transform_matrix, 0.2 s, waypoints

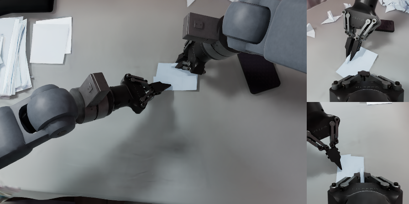R 441 -26 12, 1 57 -82, 100 -3 0, 9. L 388 -4 9, 35 -62 -70, -87 -49 -1, 0. Camera 172 -190 852, 20 25 -95, 7 -97 -24
right matrix: 0.022 1.000 0.014 0.441 0.818 -0.026 0.575 -0.026 0.575 -0.001 -0.818 0.012; gripper: 0.009
left matrix: 0.345 -0.869 0.355 0.388 -0.614 -0.495 -0.615 -0.004 0.710 -0.006 -0.704 0.009; gripper: 0.000

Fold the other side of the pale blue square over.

right matrix: 0.023 1.000 0.014 0.441 0.818 -0.027 0.574 -0.026 0.575 -0.002 -0.818 0.012; gripper: 0.000
left matrix: 0.351 -0.868 0.351 0.387 -0.616 -0.496 -0.612 -0.003 0.705 -0.001 -0.709 0.007
